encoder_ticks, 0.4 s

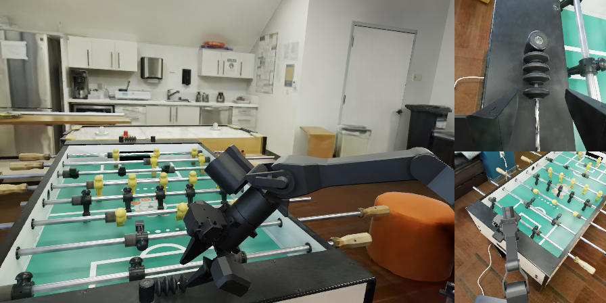R joints 18 139 125 -37 -14 -41, 574 233 160, 50 42 -76, 82 -51 26, 45. Camera 237 582 489, 59 -77 -22, -78 -62 6
2257,3633,3467,1628,1892,1587,45

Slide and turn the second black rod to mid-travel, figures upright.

2164,3507,3333,1673,1924,1513,46
